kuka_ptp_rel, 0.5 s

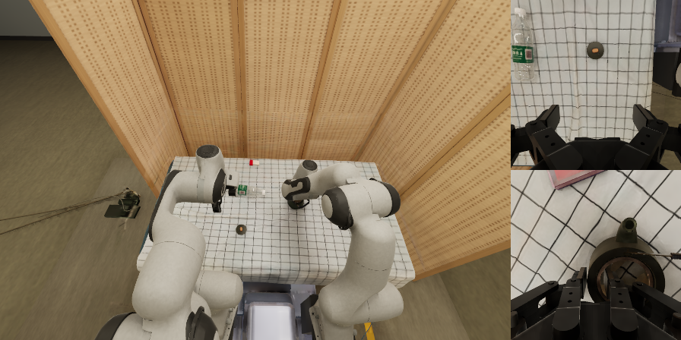R joints 9 28 5 -125 4 161 18, 573 -104 50, 12 9 -99, -79 -59 -15, 22. L joints 1 -42 0 -153 0 113 44, 338 254 332, 4 1 -100, -100 -2 -4, 85. Camera -127 75 1153, 62 4 -79, 7 -100 0

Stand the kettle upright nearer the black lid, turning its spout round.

R: PTP_REL {A1 0.06, A2 -2.57, A3 -0.03, A4 -0.43, A5 0.06, A6 -2.03, A7 0.32}
R: GRIP(0.4)
